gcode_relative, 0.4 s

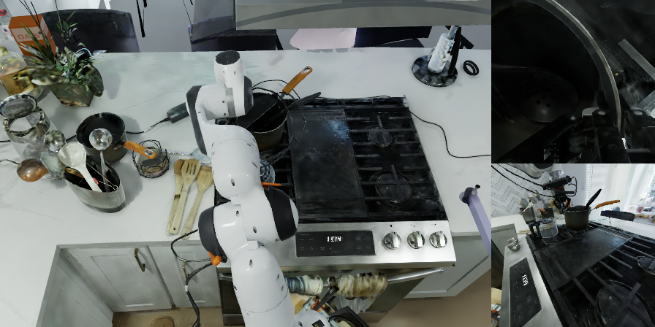R 603 -393 138, 0 -14 -99, -3 99 -14, 6. Camera -94 198 1206, 44 -39 -81, -66 -75 0

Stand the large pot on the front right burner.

G91 G1 X-40.1 Y-19.3 Z30.0 A-0.2 B0.2 C-1.4 S0.1
